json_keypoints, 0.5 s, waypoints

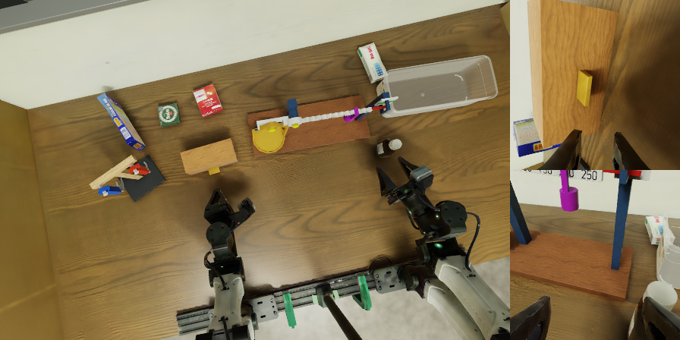R 326 -235 149, 94 21 -28, 22 -98 -2, 61. L 359 247 67, 86 0 -51, -51 -15 -85, 18. Camera 330 135 935, 9 -1 -100, -22 -97 -1
{"right": {"points": [213.5, -261.1, 182.8, 316.9, -195.9, 149.7, 334.6, -275.0, 148.3]}, "left": {"points": [256.3, 247.1, 128.9, 349.5, 243.7, 51.0, 368.9, 249.4, 83.2]}}

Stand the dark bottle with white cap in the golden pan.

{"right": {"points": [193.3, -305.7, 150.3, 301.4, -247.9, 113.6, 312.2, -335.8, 113.8]}, "left": {"points": [253.3, 261.5, 179.1, 346.0, 229.1, 106.6, 368.1, 247.8, 140.0]}}
